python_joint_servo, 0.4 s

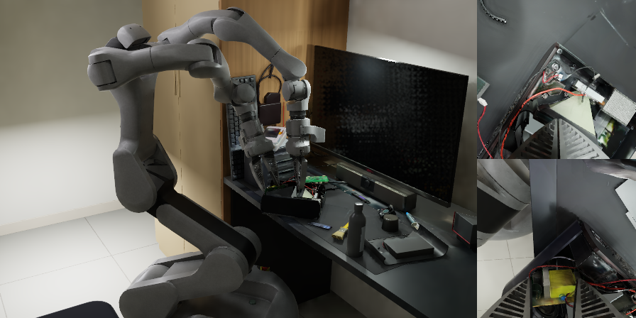R joints 20 15 -120 -96 19 -60 59, 459 91 77, 40 -21 -89, 64 76 11, 48. L joints -39 -20 -166 -80 113 42 16, 566 115 80, 11 -13 -98, 62 -77 17, 0. Camera 964 -1600 818, -32 88 -34, 94 35 0
right.servo_j([0.343, 0.266, -2.102, -1.668, 0.339, -1.048, 1.025])
right.gripper.move(0.048)
left.servo_j([-0.677, -0.352, -2.894, -1.395, 1.971, 0.733, 0.275])
left.gripper.move(0.000)

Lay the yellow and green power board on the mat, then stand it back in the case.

right.servo_j([0.367, 0.259, -2.089, -1.678, 0.344, -1.042, 1.040])
right.gripper.move(0.006)
